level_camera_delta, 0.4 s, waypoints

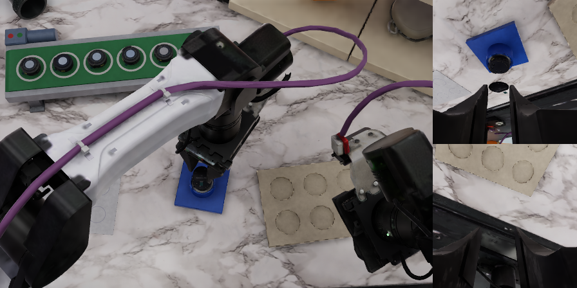R 219 737 143, -16 95 28, 87 0 49, 43. L -7 769 254, 0 100 -1, 84 -1 -54, 23. Camera 853, 1 94 35, 100 -1 0

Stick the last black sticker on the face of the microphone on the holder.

R500500500500500500501 L497515499501500500490
